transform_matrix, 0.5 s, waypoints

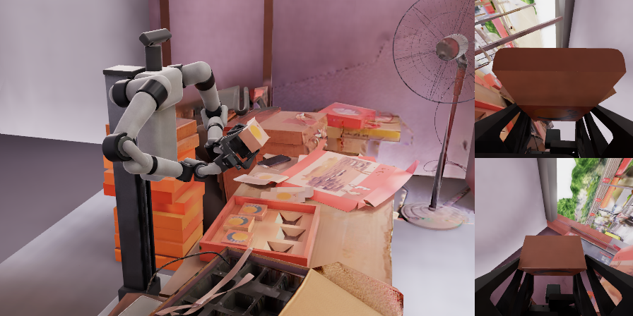R 375 -63 269, 66 44 61, 65 7 -76, 89. L 376 -21 278, 71 -46 53, -63 -7 78, 80. Camera 906 -1661 824, -32 88 -34, 94 34 0
right matrix: 0.380 0.646 0.662 0.375 -0.894 0.074 0.441 -0.063 0.236 -0.760 0.606 0.269; gripper: 0.089
left matrix: 0.322 -0.627 0.710 0.376 0.884 -0.071 -0.463 -0.021 0.340 0.776 0.531 0.278; gripper: 0.080

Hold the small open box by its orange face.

right matrix: 0.383 0.633 0.673 0.376 -0.893 0.068 0.445 -0.060 0.236 -0.771 0.591 0.274; gripper: 0.082
left matrix: 0.322 -0.627 0.710 0.376 0.884 -0.071 -0.463 -0.020 0.340 0.776 0.531 0.277; gripper: 0.077
